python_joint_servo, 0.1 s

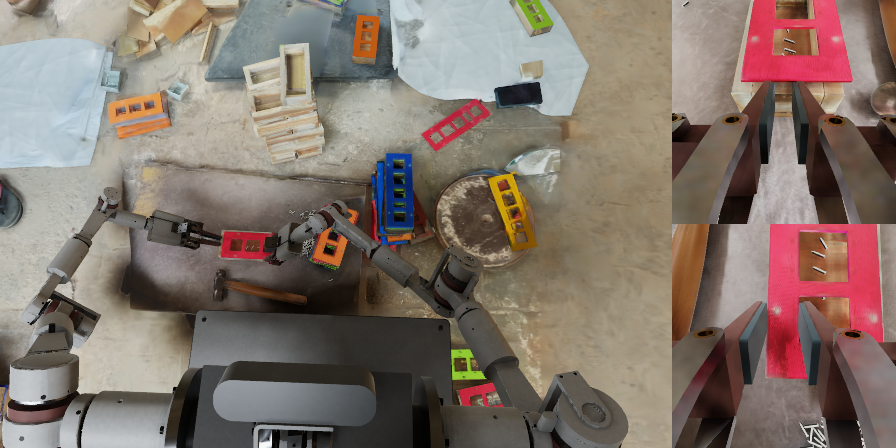R joints 147 -104 -164 -36 74 57 -48, 447 175 61, 0 49 -87, 100 -1 0, 22. L joints -112 -61 123 -50 -99 72 112, 490 341 46, -1 -80 -59, -100 1 0, 12. Camera 36 -44 1443, 35 2 -94, 4 -100 -1
right.servo_j([2.571, -1.823, -2.856, -0.623, 1.294, 0.988, -0.844])
right.gripper.move(0.022)
left.servo_j([-1.947, -1.073, 2.143, -0.868, -1.721, 1.249, 1.960])
left.gripper.move(0.012)

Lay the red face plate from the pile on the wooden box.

right.servo_j([2.575, -1.835, -2.854, -0.597, 1.303, 0.986, -0.857])
right.gripper.move(0.000)
left.gripper.move(0.013)
